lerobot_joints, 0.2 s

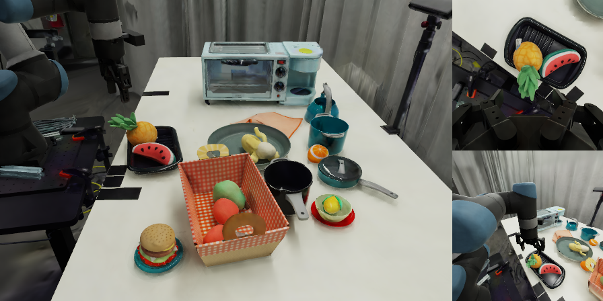R joints -213 -115 134 -109 -90 -62, 321 -46 193, 0 0 -100, 48 -88 0, 78. Camera 450 -928 542, 16 83 -54, 98 -19 0
{"j1.pos": -212.7, "j2.pos": -114.6, "j3.pos": 133.6, "j4.pos": -109.2, "j5.pos": -89.9, "j6.pos": -61.7, "grip.pos": 92}

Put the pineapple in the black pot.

{"j1.pos": -212.7, "j2.pos": -114.5, "j3.pos": 134.0, "j4.pos": -109.5, "j5.pos": -89.9, "j6.pos": -61.6, "grip.pos": 92}
